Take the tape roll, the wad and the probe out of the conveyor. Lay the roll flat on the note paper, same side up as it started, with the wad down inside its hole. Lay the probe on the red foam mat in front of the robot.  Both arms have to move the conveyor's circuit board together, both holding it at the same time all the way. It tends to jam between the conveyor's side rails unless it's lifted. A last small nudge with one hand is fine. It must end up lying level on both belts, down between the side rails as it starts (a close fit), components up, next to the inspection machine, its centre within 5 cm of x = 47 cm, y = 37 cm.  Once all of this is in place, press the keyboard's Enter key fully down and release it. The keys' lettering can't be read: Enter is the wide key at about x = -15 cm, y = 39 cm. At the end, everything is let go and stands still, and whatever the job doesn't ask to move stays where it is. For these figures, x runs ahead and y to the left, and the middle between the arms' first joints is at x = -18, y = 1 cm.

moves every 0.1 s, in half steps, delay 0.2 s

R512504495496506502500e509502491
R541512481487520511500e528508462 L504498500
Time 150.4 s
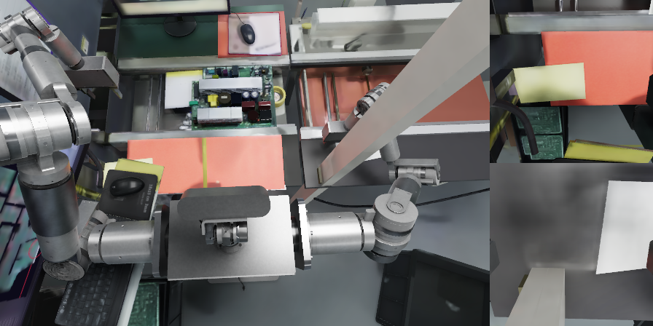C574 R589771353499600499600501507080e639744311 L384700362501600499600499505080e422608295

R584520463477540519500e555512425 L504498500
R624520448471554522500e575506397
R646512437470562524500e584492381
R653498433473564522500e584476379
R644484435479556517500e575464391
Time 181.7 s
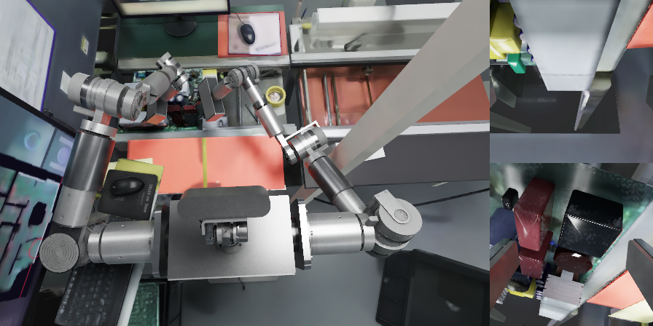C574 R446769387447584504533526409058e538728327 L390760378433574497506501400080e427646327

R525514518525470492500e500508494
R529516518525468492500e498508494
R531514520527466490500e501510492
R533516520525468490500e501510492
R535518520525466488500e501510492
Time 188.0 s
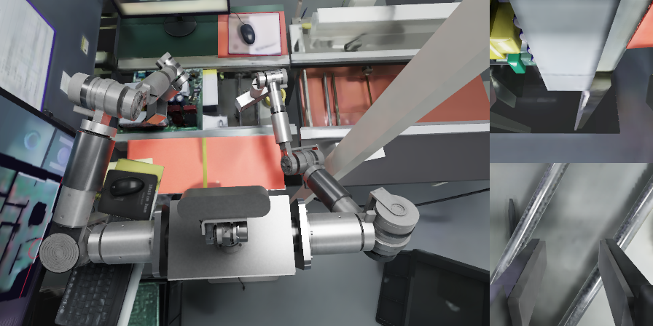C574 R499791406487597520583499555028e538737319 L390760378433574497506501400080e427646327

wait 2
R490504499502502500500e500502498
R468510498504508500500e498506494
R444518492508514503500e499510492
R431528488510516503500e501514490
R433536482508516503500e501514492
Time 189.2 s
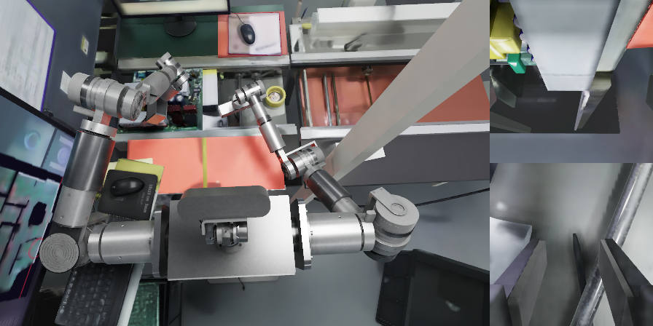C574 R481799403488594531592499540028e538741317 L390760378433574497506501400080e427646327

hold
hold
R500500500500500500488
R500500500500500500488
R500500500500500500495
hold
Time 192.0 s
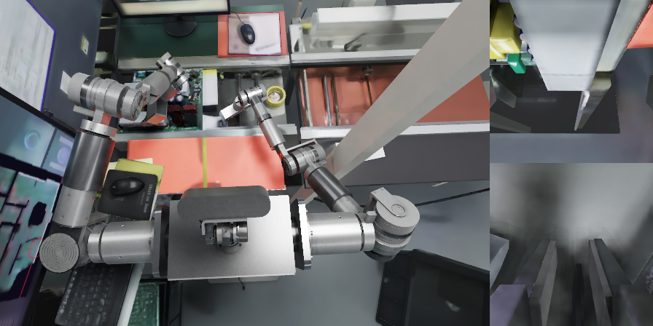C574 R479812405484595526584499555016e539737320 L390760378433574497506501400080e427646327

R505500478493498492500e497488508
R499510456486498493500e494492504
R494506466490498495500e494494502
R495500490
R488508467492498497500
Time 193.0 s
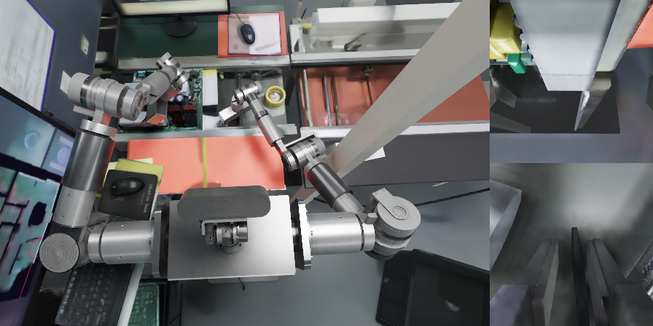C574 R481813400490598519583498555015e538734323 L390760378433574497506501400080e427646327

R498500498500500500485
R498500498500500500485
R500500498500500500495
R502500500500500500495
R500500500500500500495
hold
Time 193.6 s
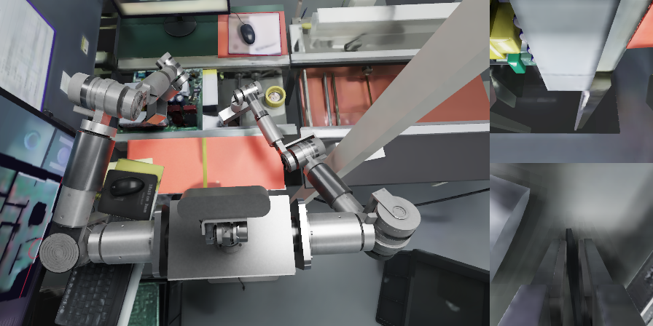C574 R480813399489598518583499555006e538734322 L390760378433574497506501400080e427646327

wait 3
R500498506502504500495e500502500
R499492518508518501495e502504500
R498486530514532503495e502508498
R496480538518536505495e504508496
R492478536518536507495e504508498
R490480529516530507495e504506498
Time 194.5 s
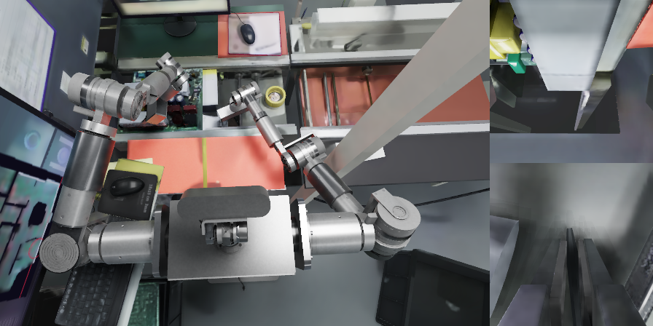C574 R479810404491596528593498536006e538735322 L390760378433574497506501400080e427646327

R493488520512518505495e502506498
R497494508506506502495e502504498
hold
hold
hold
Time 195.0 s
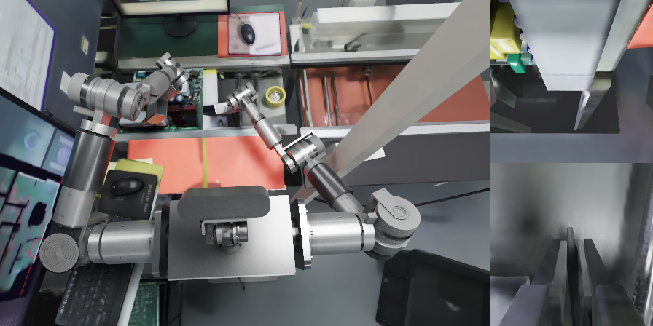C574 R478808409492592537598499522006e538736322 L390760378433574497506501400080e427646327

hold
R500482504502500498495e500496504
R495440512508498495495e499492508
R489386515519496491495e501488514
R480344505527494488495e505484518
R475328482531490484495e504480524
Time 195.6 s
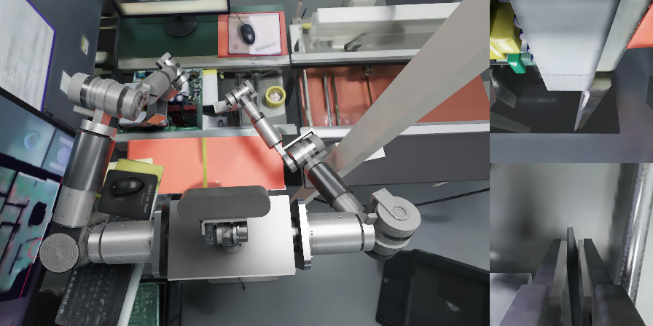C574 R477792409497590544597492522005e539734324 L390760378433574497506501400080e427646327

R477334456533488480495e506476526
R482358435533488480495e508476525
R489390427529488482495e509478523
R496426438523490485495e507482518
R501458460515494489495e503488512
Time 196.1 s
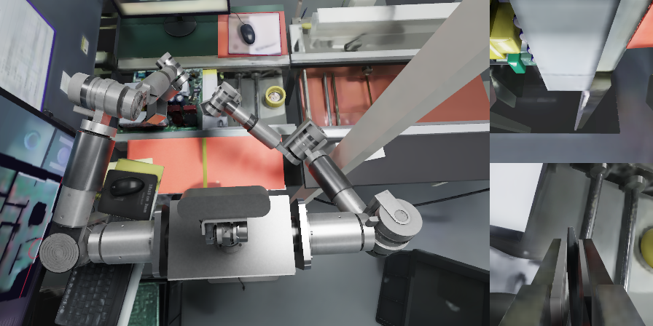C574 R473759396505576564592472526005e540730328 L390760378433574497506501400080e427646327

R499484484506496494495e500494504
R498496498
hold
hold
hold
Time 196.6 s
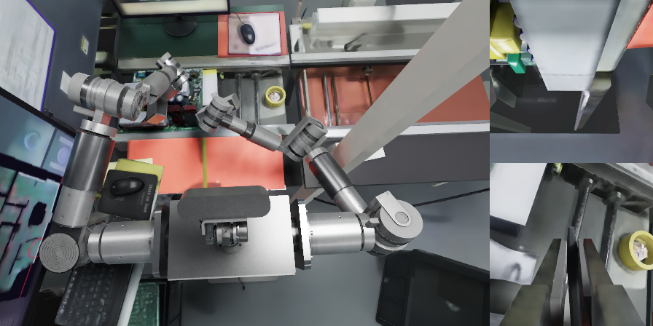C574 R473754391507572569590466526005e541731329 L390760378433574497506501400080e427646327

R499508490496498502495e500510494
R498530462488494503495e500536474
R500556430476492506495e497568446
R508578404465490510495e495590420
R521588391459492511495e498598398
R539594390457496513495e499594384
R553592397457500513495e502584378
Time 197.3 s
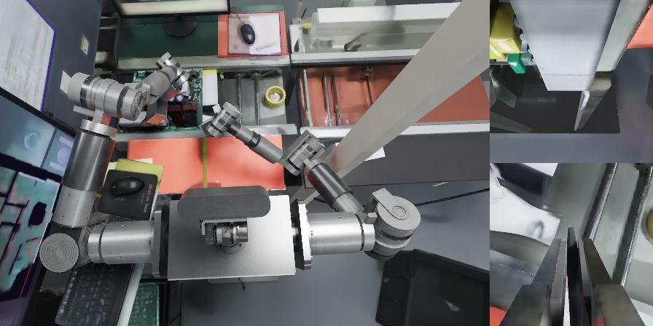C574 R476769371497587549589480541005e541746313 L390760378433574497506501400080e427646327

R562584410461504510495e501564388
R557572423470506506496e502546406
R537546450482504505496e502528440
R515520479492502501496e502512474
R502506494
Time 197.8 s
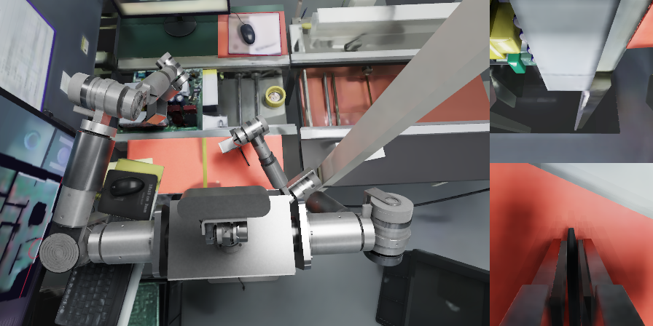C574 R488784354491596527590496543005e541759293 L390760378433574497506501400080e427646327

R500504496
R502502498
hold
R500504498
R500504498
R502502496
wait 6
R500504500500500500540
R500504498500500500540
R500500500500500500540
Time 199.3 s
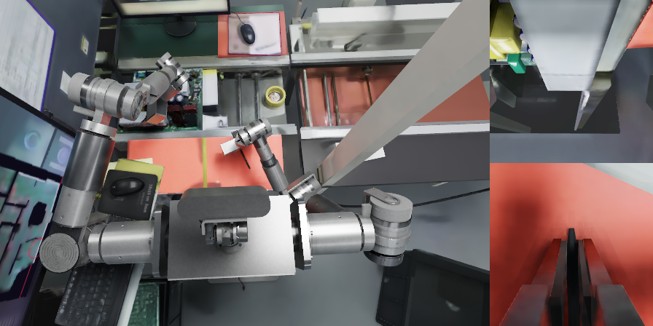C574 R490784354493596527591495542030e540760291 L390760378433574497506501400080e427646327

R500500500500500500539
R500498500500500500525
R502498502500500500506
hold
hold
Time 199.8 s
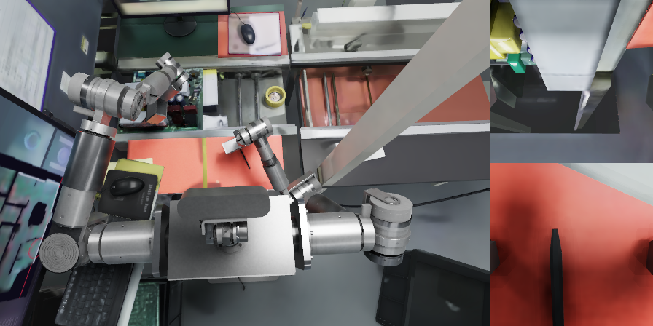C574 R490784355493596527590495542080e541760291 L390760378433574497506501400080e427646327

hold
R501488510502500504500e498498502
R504468526501502512500e497492510
R506464528501504514500e495492512
R505480516502502506500e497494508
R502494504
hold
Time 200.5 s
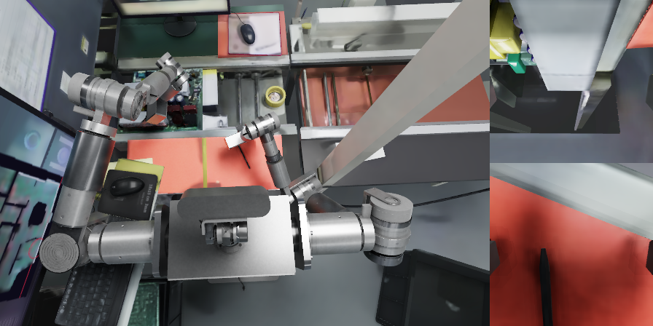C574 R491779359487595528591501541080e540759293 L390760378433574497506501400080e427646327

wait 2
R503500510e500498504
R513500541502504500500e497492512
R531498578504508502500e496486524
R549498609504510502500e496478534
R566502630504512502500e495470544
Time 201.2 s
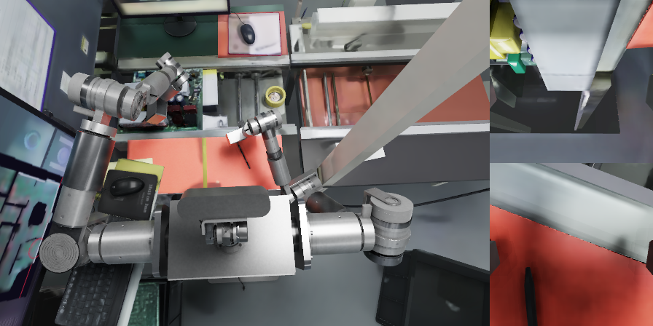C574 R494778367487594530592500539080e540756296 L390760378433574497506501400080e427646327

R579506639504510500500e497464550
R589510642504510500500e498460556
R592516634504508502500e498456556
R588522622e500452556
R580528605500500502500e503452554
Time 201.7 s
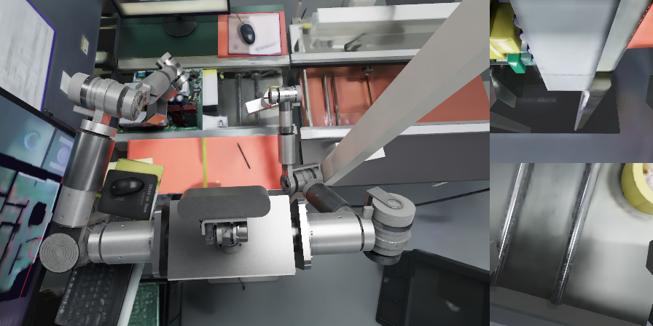C574 R515780404489593536595499532080e539748308 L390760378433574497506501400080e427646327

R564528590502496502500e503452550
R545528573502494502500e505456544
R528526558500492502500e506460538
R515520545500490502500e506464532
R506512530502492504500e503474522
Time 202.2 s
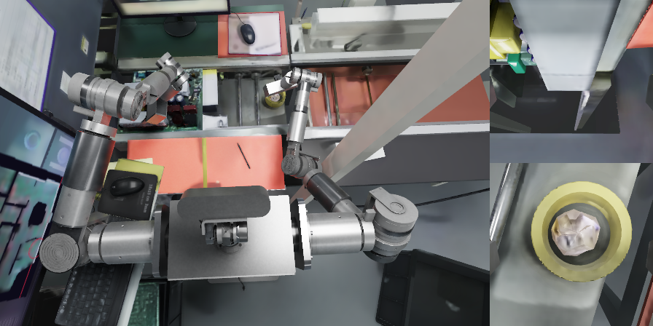C574 R531788426488592536593498537080e540737319 L390760378433574497506501400080e427646327

R503506518e501486512
R500502506e502494504
hold
hold
hold
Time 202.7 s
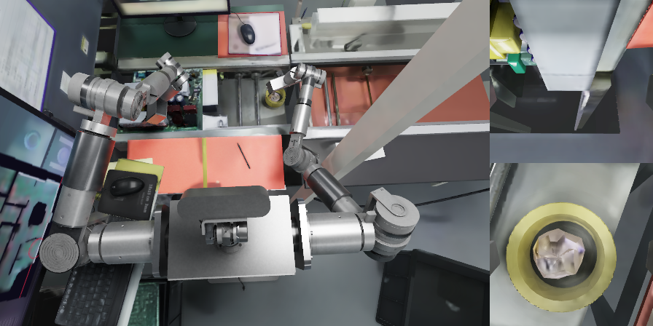C574 R533790430485592537592499540080e541733324 L390760378433574497506501400080e427646327

hold
R508524501e502500500
R522568501498500498500e506502502
R522578497e508502503
R506544494e506500502
R500510496
hold
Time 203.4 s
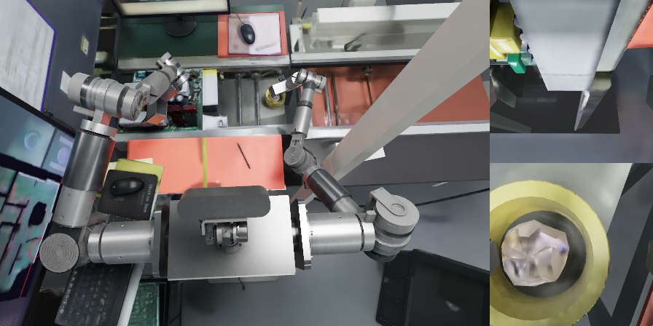C574 R537802431486592536592499539080e541733324 L390760378433574497506501400080e427646327

hold
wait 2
R490508495e502502500
R471520488e501512490
R467526486e501516488
R485516491e502508496
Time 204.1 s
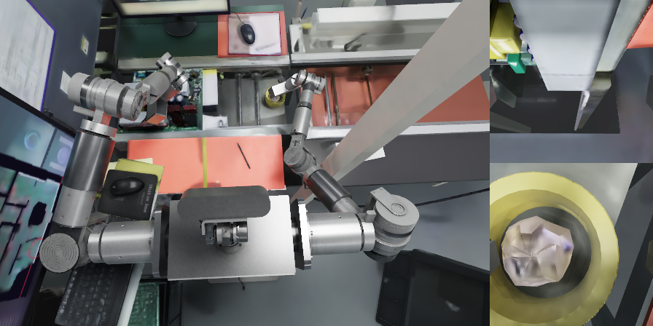C574 R534803430486592536592499539080e541734323 L390760378433574497506501400080e427646327

R498506496
R500504496
R500504496
R500504498
R500504498
R498504498
R498502496
R500502496
R500504498
hold
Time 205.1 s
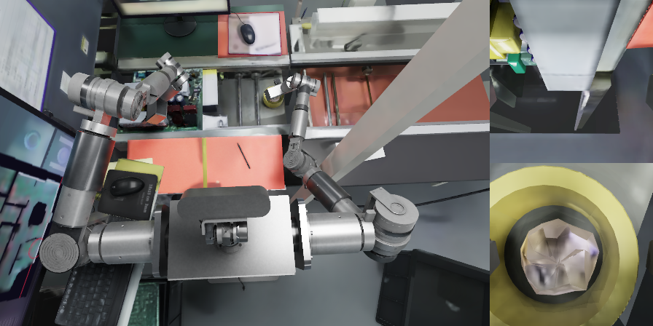C574 R532804429486592537592499539080e541735321 L390760378433574497506501400080e427646327

hold
R498514500e504498504
R498536500e508500506
R498542496e510500507
R500522498e506500504
R500504500
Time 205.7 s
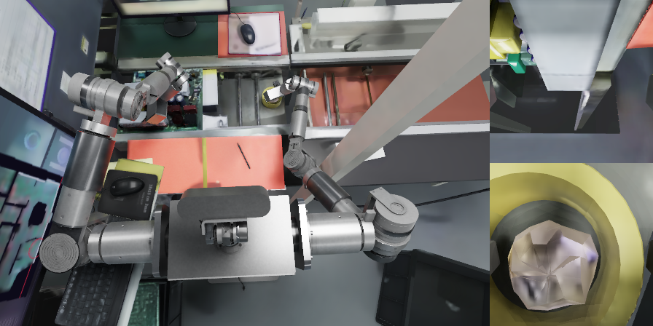C574 R531809429486592536592499540080e541736322 L390760378433574497506501400080e427646327

hold
hold
hold
R500500500498500500460
R500500500498500500460
R502500500500500500460
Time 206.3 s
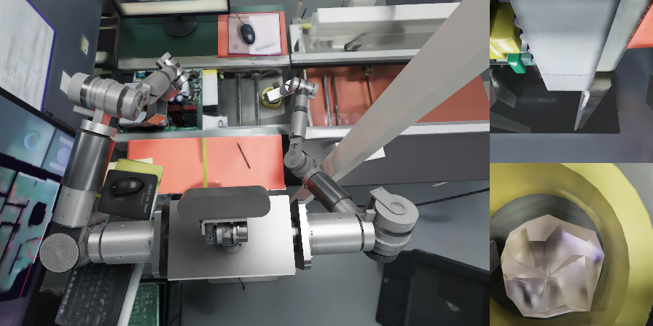C574 R531810429486592535592499540067e542736322 L390760378433574497506501400080e427646327

R500502498500500500460
R500500500500500500460
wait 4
R500498498e500500500
R504490496500498498490e498504496
R508476495502498494490e497510490
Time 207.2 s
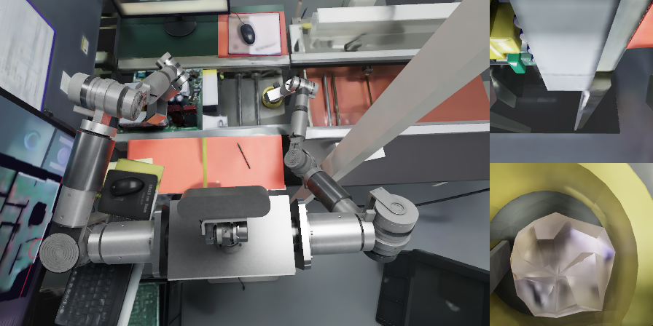C574 R531810429486592535592499540066e542736321 L390760378433574497506501400080e427646327

R508462493505498490490e495516484
R501450488507494488490e493522478
R491440483509492489490e494524474
R476430474509488487490e492528469
R458424463511484487490e492530467
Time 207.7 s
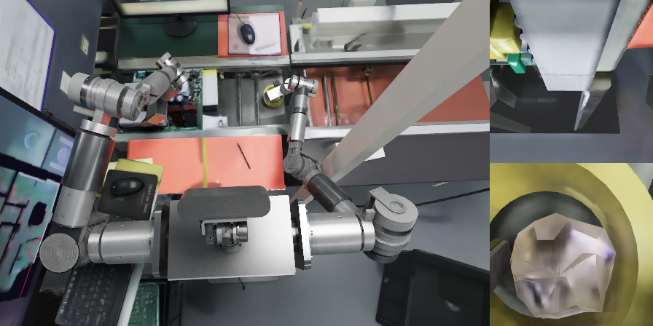C574 R531799426491592539589490544066e541740317 L390760378433574497506501400080e427646327

R441422452513482489490e494532464
R424424437511478489490e494532462
R413430424511474489490e496530462
R405436412511470491490e498532462
R406448402509470491490e500530462
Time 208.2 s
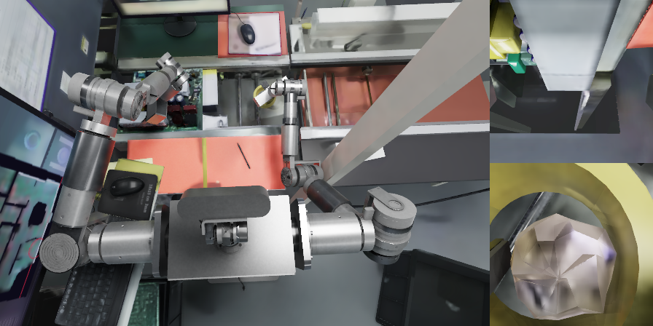C574 R515780412493589545579477557066e539748309 L390760378433574497506501400080e427646327

R412460400509472491490e502526466
R422470403506472492490e504524470
R437480414504476494490e504520474
R454486433504482496490e501514480
R473494458502490498490e501508488
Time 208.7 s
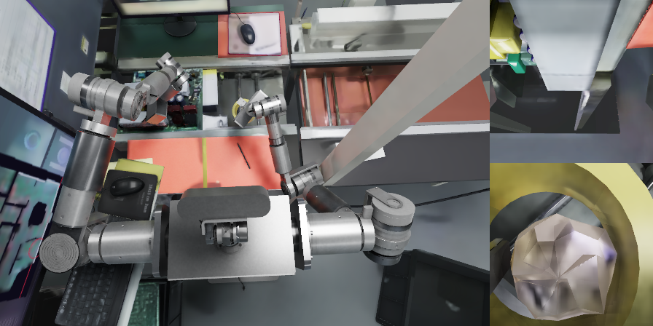C574 R493770387487587548560468573066e539754301 L390760378433574497506501400080e427646327

R491498485e500502496
R498498496
hold
hold
hold
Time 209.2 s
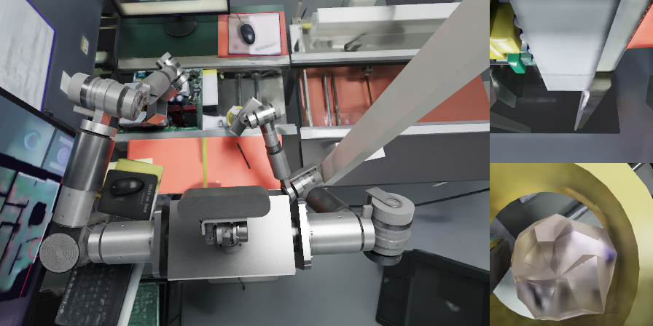C574 R490769382486587548556467576066e540755300 L390760378433574497506501400080e427646327

R488498497500496500490e500498502
R460492493502490502490e499496510
R427488485504482506490e501492518
R402486472503476508490e502488526
R384488459501470508490e502482534
R379494446500466506490e499476540
R382504432496466504490e501472544
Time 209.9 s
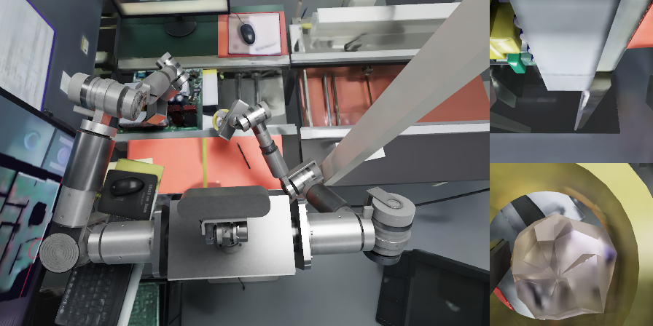C574 R469767375472585545544470585066e540752304 L390760378433574497506501400080e427646327

R395516425492468503490e503470548
R413526424488470499490e505468548
R434536428486476497490e503466546
R456542437486482495490e505466544
R473544450484486493490e505466540
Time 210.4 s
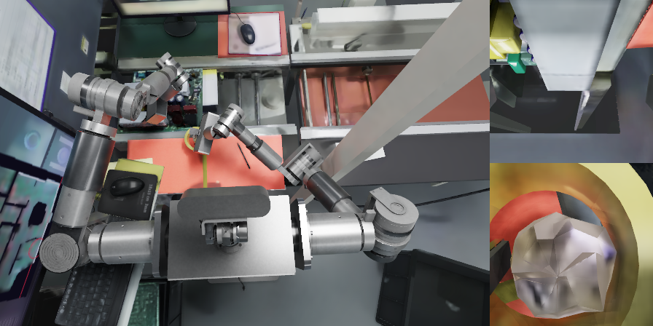C574 R442773355459587526519481596066e541745315 L390760378433574497506501400080e427646327

R486540463486492493490e504468536
R498532476488496493490e504474528
R501524486492498494490e503478522
R502514496496500496490e501486514
R502504500e500494506
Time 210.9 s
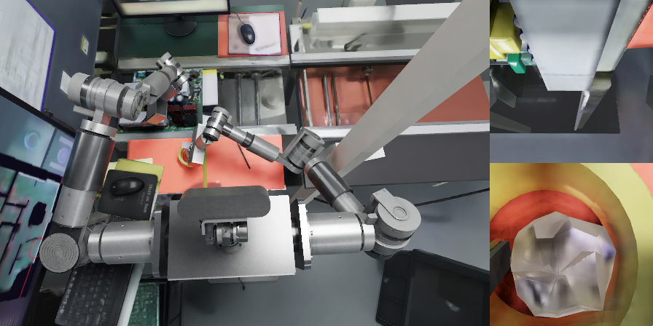C574 R438782344462592511512493599066e542739323 L390760378433574497506501400080e427646327

hold
hold
hold
hold
R500502500500500500514
R500500500500500500510
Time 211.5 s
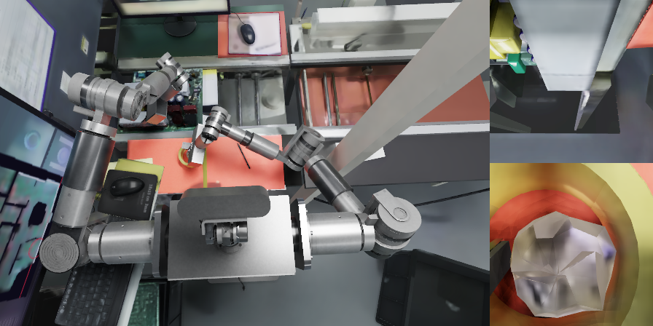C574 R438783344462592511511493599068e542738324 L390760378433574497506501400080e427646327

R500500500500500500505
hold
hold
hold
hold
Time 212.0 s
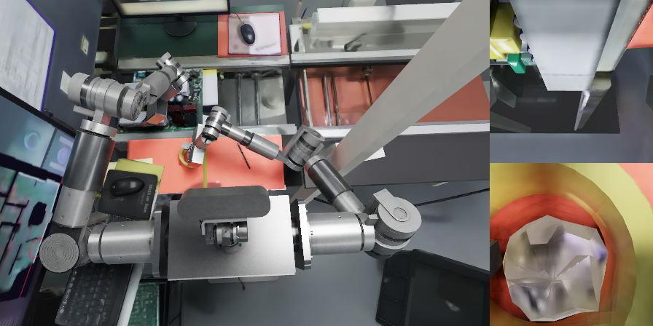C574 R439782344462592511511493599077e542737324 L390760378433574497506501400080e427646327

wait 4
R508474497e498498500
R525426492e494496498
R526416494e492496496
R510454499e494498498
R502488500
hold
hold
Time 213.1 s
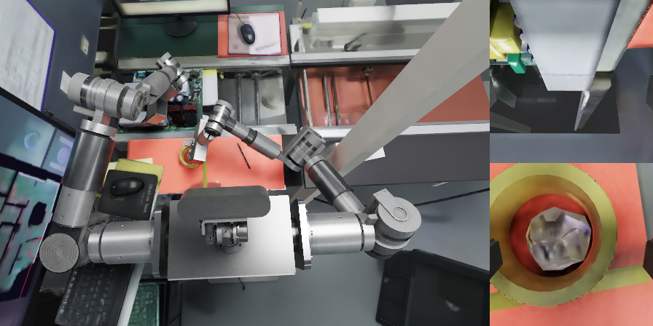C574 R443771343462592511511493599077e541737324 L390760378433574497506501400080e427646327

hold
R503496512500504500500e498498500
R519480543502512498500e494498498
R541464581502524498500e492496496
R564456604500534496500e490496495
R589460612494542494500e490494493
R610468603488546493500e492494496
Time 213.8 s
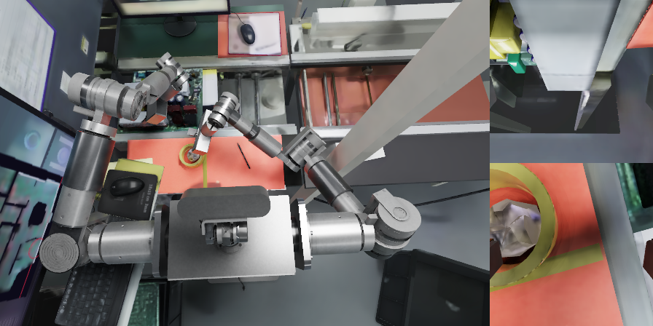C574 R452764359467593519527490596077e540736323 L390760378433574497506501400079e427646327

R617482584485544491500e494494496
R610496559483538491500e494494498
R590502536482530495500e498496498
R555504518488520497500e498498498
R520502505496508500500e500500500
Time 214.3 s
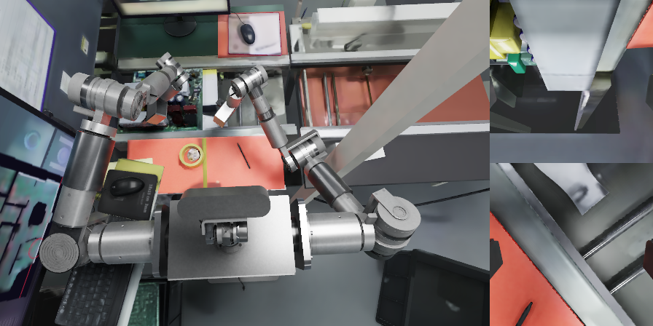C574 R480760379482597516560497580077e538735322 L390760378433574497506501400079e427646327

hold
hold
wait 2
L506502494500506502500e504496496
L525504478496518502500e511482489
L553508457494532500500e515464477
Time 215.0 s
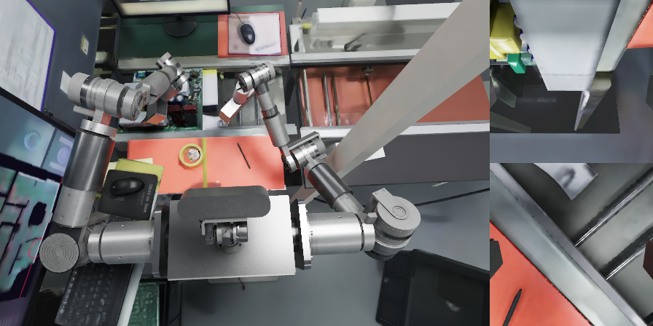C574 R483761379483597515562499578077e538735322 L390760378432573498504501400079e428645326

L578510445492544496500e516452469
L592510438491550491500e516450465
L588508443493544492500e514458469
L561504462496530494500e509474479
L527500482498512498500e505488490
